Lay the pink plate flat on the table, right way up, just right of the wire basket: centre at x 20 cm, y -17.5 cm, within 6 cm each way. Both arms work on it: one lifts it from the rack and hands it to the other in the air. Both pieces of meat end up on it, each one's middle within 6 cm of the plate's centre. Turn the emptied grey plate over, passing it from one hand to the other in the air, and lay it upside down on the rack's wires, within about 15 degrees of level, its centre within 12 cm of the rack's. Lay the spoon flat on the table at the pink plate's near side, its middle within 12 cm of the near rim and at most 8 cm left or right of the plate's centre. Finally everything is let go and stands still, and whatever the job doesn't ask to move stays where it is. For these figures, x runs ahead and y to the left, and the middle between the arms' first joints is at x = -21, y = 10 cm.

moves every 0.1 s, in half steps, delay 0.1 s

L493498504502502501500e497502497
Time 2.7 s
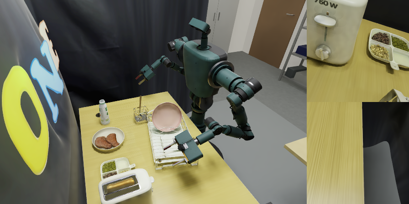C534 R464698618425560473466500594086e568698670 L517696414411534468458471586087e638704468

L478496517509506503500e486506489
L459486536515510508500e473512479
L440474556520516511500e459516467
L425464575527524513500e442518455
L417454592531532512500e429516444
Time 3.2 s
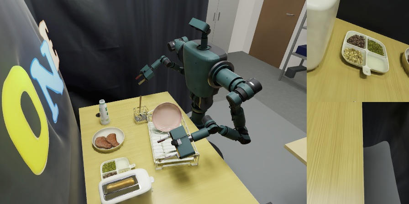C534 R464698619425560473466500594086e568698670 L506691424406531483470458586087e631706461

L420444610530538510500e418512435
L426436623530542508500e409504427
L440436633528546502500e401496421
L456436639524548495500e393484415
L476442635517550488500e390470412
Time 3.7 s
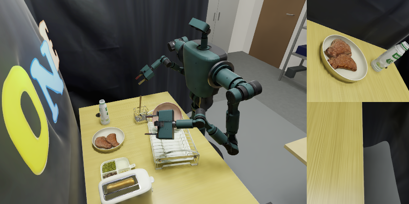C534 R464698618425560473466500594086e568698670 L487675457407524528505434575087e607707442

L497450628510550484500e390456414
L518464616504548478500e395444417
L535480594496544472500e402430417
L545490572489538470500e410422423
L551498551486532469500e420414430
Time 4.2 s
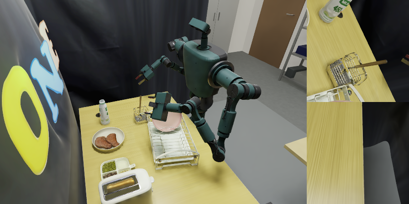C534 R464698618425560473466500594086e568698670 L491666489436540566521427565087e581693419

L554506527482526468500e435412436
L554510507478520467500e445412443
L552510493478514469500e456414451
L548510486479508473500e469422459
L542506479482504476500e478432467
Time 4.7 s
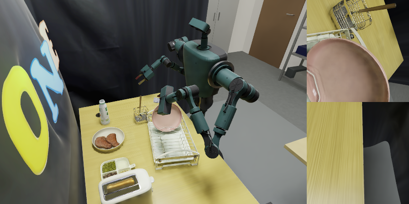C534 R464698618425560473466500594086e568698670 L506669493466567566513434574087e565670403

L533504479484504482500e484446476
L524502482488502487500e489460485
L512500490493500492500e495478491
L504500499e498494499
hold
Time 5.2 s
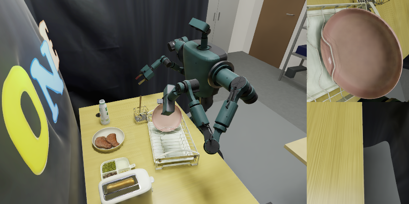C534 R464698618425560473466500594086e568698670 L513670488477578558506441581087e561658398

hold
hold
hold
L508508525503500495490
L516516547503500491490
L528526577502500485478
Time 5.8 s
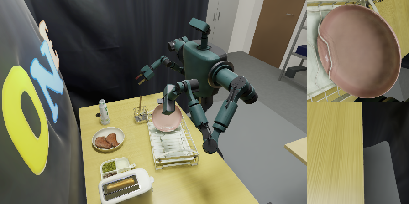C534 R464698618425560473466500594086e568698670 L514671492479578559504441581080e559659401

L535532600502500479480e448546591
L533536601502502480480e457560605
L532538599503502482485
L519538569501502489490
L505536544501502496494e507554565
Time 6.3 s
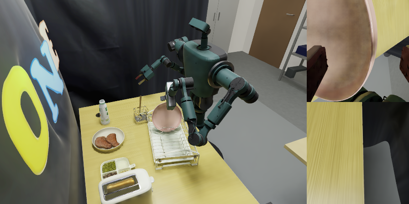C534 R464698618425560473466500594086e568698670 L522681516493580560494440580047e550670420

L500536534e518564566
L502534533
L501520518502500499460
L501504504500500500460e507514515
L500500500500500500472e503508511
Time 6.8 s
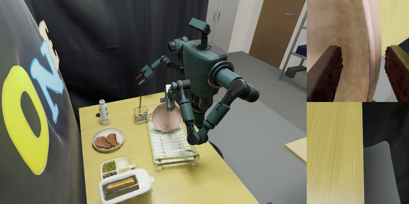C534 R464698618425560473466500594086e568698670 L522689523494580560493440580019e552679431

L501500502500500500491
L500500500500498500492
L500500500499498498492
L498500501499498498492
hold
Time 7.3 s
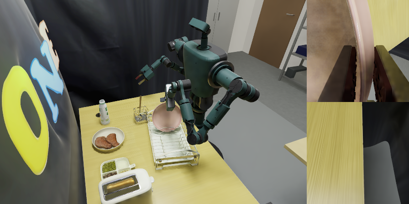C534 R464698618425560473466500594086e568698670 L522688523494580560494440579009e553680432

hold
hold
hold
hold
L502494491509500502492
L502488480517500501492
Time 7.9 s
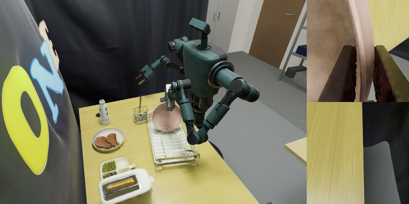C534 R464698618425560473466500594086e568698670 L522688523494579561493439579009e554681431

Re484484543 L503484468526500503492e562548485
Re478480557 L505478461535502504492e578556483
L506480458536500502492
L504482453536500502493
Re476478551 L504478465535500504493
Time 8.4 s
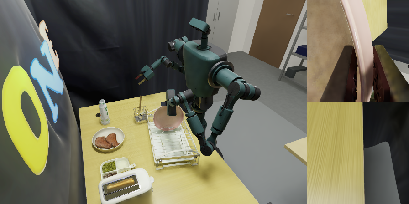C534 R464697618425560473466500594086e565696676 L523683513492559580495419559008e569691425

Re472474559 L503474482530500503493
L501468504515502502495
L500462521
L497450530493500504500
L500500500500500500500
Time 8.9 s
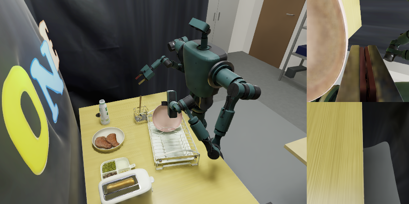C534 R464697618425560473466500594086e563694680 L523674513492545589494411545000e576694424

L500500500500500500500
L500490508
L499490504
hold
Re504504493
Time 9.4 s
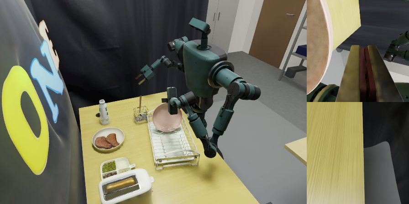C534 R464697618425560473466500594086e562693682 L523672514492546588493411546000e572692424

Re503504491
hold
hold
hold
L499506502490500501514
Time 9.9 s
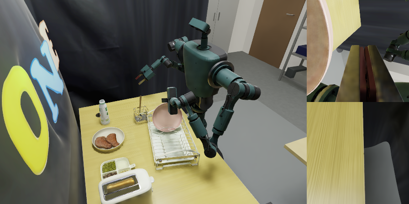C534 R464697618425560473466500594086e563694681 L523672514492546588494411546000e571691424

L499514502481500499509
L497520505468502499518
L495526506458502500516
L493530511459502502519
L493536517460502500514
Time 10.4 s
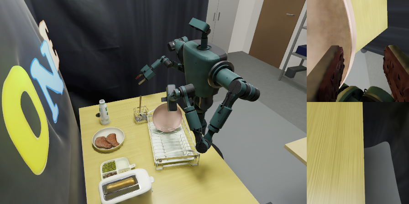C534 R464697618425560473466500594086e563694681 L523678515493568573493427568031e561685425

L494534523477500501507
L495528525e505526544
L499530523e517538549
L501528525
L498514513500500500460
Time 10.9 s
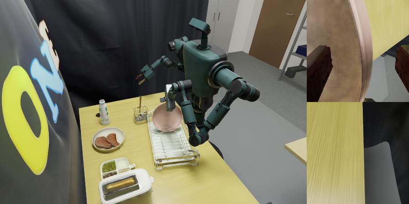C534 R464697618425560473466500594086e563694681 L521687521492578563493437577042e555684434

L501502504500502500460e502506514
L500500500500502500473e502506512
L498500501500500500492
L500500500500500500493
L500500500500500500493
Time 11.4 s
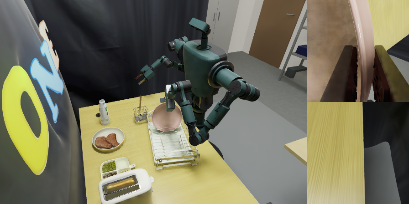C534 R464697618425560473466500594086e563694681 L522688522493577563494437577008e557686436

L500500500500500500493
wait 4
L500496494506500500493
L502492487513500500493
Re489490520 L504488478520500502493
Re486488523 L504484472526500503493e555536488
L503484468525498501493e557536489
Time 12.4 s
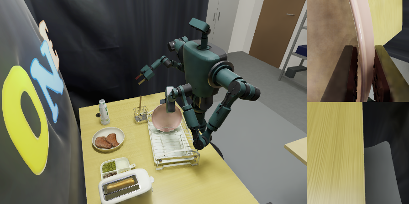C534 R464697618425560473466500594086e562693683 L522686518493570571495428570008e563689433

L503484470525498501493
L505488469525500501493
L505492469525500501493
L504486480523498499493
Re491492513 L503480491521498500493
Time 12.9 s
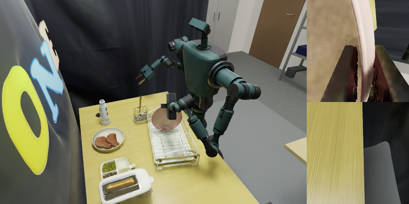C534 R464697618425560473466500594086e561692684 L522682510491551585497414551008e576696430

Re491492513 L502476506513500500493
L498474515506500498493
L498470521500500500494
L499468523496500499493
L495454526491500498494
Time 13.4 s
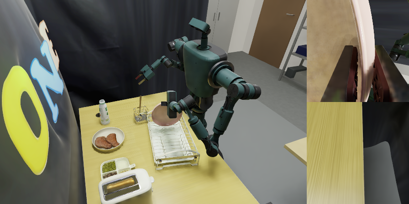C534 R464697618425560473466500594086e561692685 L522675512490545589497411545008e575696431

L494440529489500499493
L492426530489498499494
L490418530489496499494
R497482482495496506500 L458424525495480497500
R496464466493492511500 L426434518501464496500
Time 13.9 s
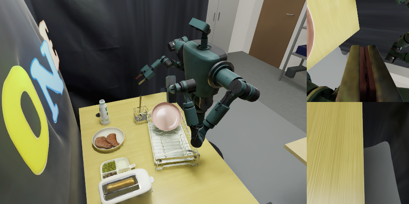C534 R464697618425559472466500594086e560692685 L519657520488553584493415552000e556684434

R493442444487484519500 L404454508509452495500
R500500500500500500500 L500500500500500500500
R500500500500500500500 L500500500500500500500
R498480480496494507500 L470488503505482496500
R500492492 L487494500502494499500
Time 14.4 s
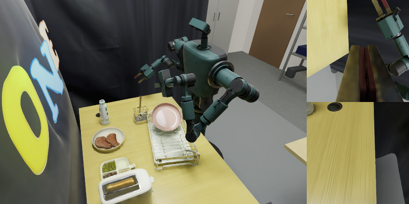C534 R463690611422552465460503592086e559692684 L507651521472552581481414548000e550679438

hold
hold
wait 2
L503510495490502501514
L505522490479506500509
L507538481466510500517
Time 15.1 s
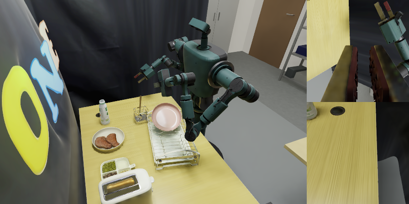C534 R463690611422551464460503591086e559693684 L507652521472555578481417552009e548676437

L507548475458512500514
L508550472454512499520
L510550472454512499516
L510552472454512501521
L508550472454512501516
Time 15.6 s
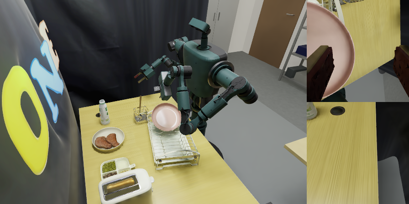C534 R463690611422551464460503591086e559693684 L510666514480583553488445582046e540664435

L508550472452514500520e478476538
L508548472454514499516e482490551
L507526488475506499505
L502504499
hold
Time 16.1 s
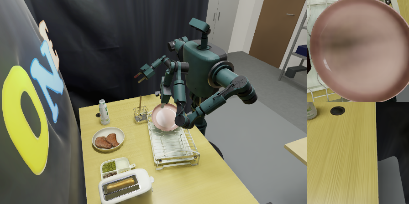C534 R463690611422551464460503591086e559693684 L512677508484596523496476597072e536659442

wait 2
L498516520495492489493
L496532541487484479493
L494546564480474468484e491502616
L493556581473468460485e498498645
L496558591475468458481
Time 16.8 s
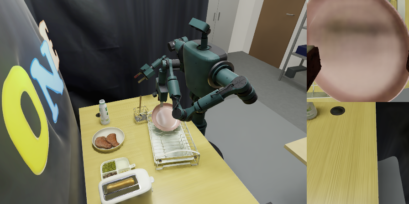C534 R463690611422551464460503591086e559693684 L510685518500600509477491597056e534658457

L496562585475466458485
L504554553484480474488
L511548524493492490492e524522551
L511542509499498496494e528544531
L512538505
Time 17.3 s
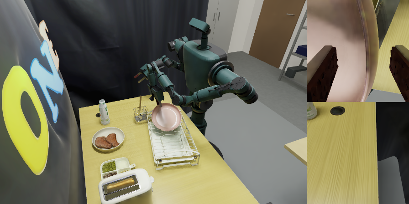C534 R463690611422551464460503591086e559693684 L510700532524597496459514590033e536655481

L506520500500500500468
L502506499500500500469
L500500500500500500485
L500500500500500500492
L500500500500500500492
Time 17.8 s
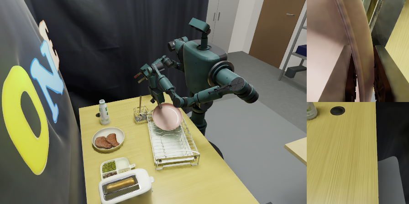C534 R463690611422551464460503591086e559693684 L511704532525597496459514590009e538658482

L500500500500500500492
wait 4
L500494500
L501488498
L501480496
L500474494e510504520
L500472494e511506524
L503474497
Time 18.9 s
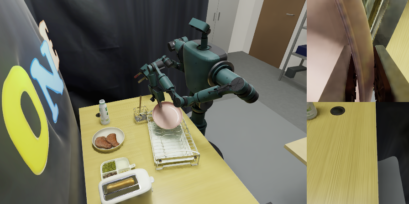C534 R463690611422551464460503591086e559693684 L511699531525597496459514590009e538658484

L501486498
L500496500
hold
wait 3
L499488498
L501474496
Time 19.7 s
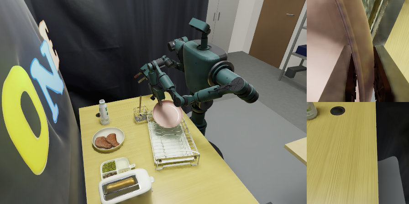C534 R463690611422551464460503591086e558693684 L512696530525597496459514590009e539658485

R496498495496500495500 L497456490501506502492
R493496492495500491500 L492444486501514502492
R489494485493502485500 L481466487501532504492
R485492479490502482500 L474490489502546508492
R485490477488502483500 L470498490502548508492
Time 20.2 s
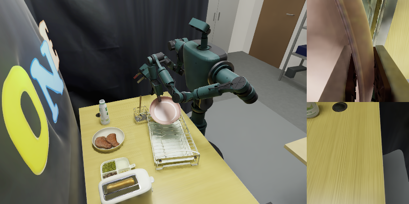C534 R461689608427557463461510592086e548696680 L509686528522597493476512596009e536651485

R485492477490502482500 L469500488502548506492
R484490476490502482500 L469500488502548506492e498492499
R485490477490502482500 L470500490504550507492e500498500
R485490477490502480500 L470500490504548507492
R485490477490502480500 L469500488502548508492
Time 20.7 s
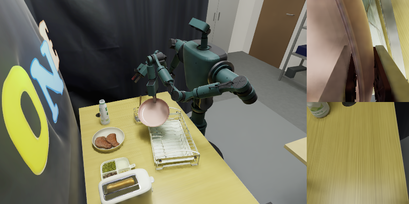C534 R457687602437566458466525591086e526699670 L501687525512599488523509597009e534648483

R485490477490502482500 L469500488502548508492
R485490477488502483500 L469500488502548506492e501510496
R485492477488502481500 L470500490502550506492e504516499
R487492477490502480500 L472502492504548507492
R487490477490502482500 L472500490504548507492
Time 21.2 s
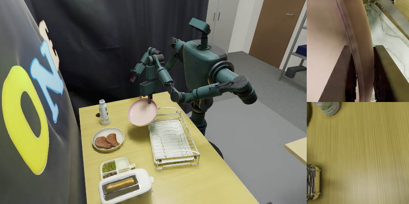C534 R454685596449572453474540588086e512697660 L493687522499599488565509575009e533648480

R487486477490502482500 L470500490502548506492
R486484475490502480500 L470500490502548508492e503518489
R487482472490502480500 L469500488503548510492e507528489
R487478472490502480500 L472502490503548510492
R487474472490502482500 L472500490504548513492
